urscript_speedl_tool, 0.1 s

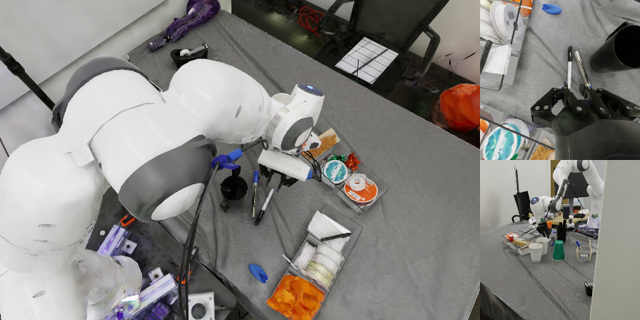R 107 833 332, -18 91 -37, -90 0 43, 30. Camera 894, 0 89 45, 100 0 0

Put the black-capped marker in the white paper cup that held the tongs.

speedl(in_tool([-0.003, -0.001, 0.075, -0.02, 0.02, 0.04]), a=5)
rq_move(162)
